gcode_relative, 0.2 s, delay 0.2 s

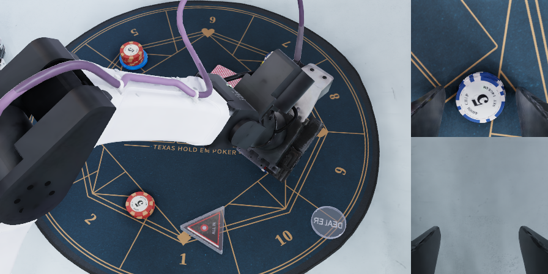R 272 -357 138, 56 -8 -83, -16 -99 0, 66. L 325 -69 18, 45 -39 -81, -65 -76 0, 58. Camera -127 16 731, 56 2 -83, 4 -100 0

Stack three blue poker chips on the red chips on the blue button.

T1 G91 G1 X0.0 Y0.0 Z0.0 A0.0 B0.0 C0.0 S66.9
T2 G91 G1 X0.0 Y0.0 Z0.0 A0.0 B0.0 C0.0 S18.1
